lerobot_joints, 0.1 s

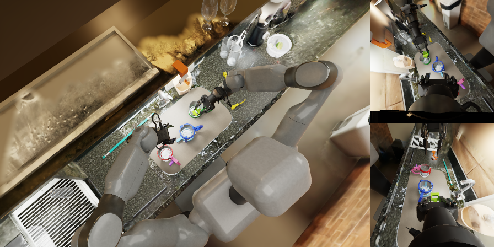R joints 92 51 -154 115 71 18 -31, 410 -164 164, 15 59 -79, 98 3 21, 34. L joints -85 -59 113 -116 -68 7 38, 376 17 244, 4 -49 -87, -89 37 -25, 57. Camera 132 133 1272, 23 -18 -96, -62 -79 0
{"right_j1.pos": 92.3, "right_j2.pos": 51.0, "right_j3.pos": -154.3, "right_j4.pos": 115.0, "right_j5.pos": 70.6, "right_j6.pos": 18.3, "right_j7.pos": -31.0, "right_grip.pos": 38, "left_j1.pos": -84.7, "left_j2.pos": -58.6, "left_j3.pos": 112.9, "left_j4.pos": -116.1, "left_j5.pos": -68.1, "left_j6.pos": 7.1, "left_j7.pos": 37.9, "left_grip.pos": 64}

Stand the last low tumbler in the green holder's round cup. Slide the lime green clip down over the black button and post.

{"right_j1.pos": 93.5, "right_j2.pos": 49.4, "right_j3.pos": -155.0, "right_j4.pos": 115.2, "right_j5.pos": 74.0, "right_j6.pos": 13.6, "right_j7.pos": -32.3, "right_grip.pos": 0, "left_j1.pos": -84.7, "left_j2.pos": -58.6, "left_j3.pos": 112.9, "left_j4.pos": -116.1, "left_j5.pos": -68.1, "left_j6.pos": 7.1, "left_j7.pos": 37.9, "left_grip.pos": 65}
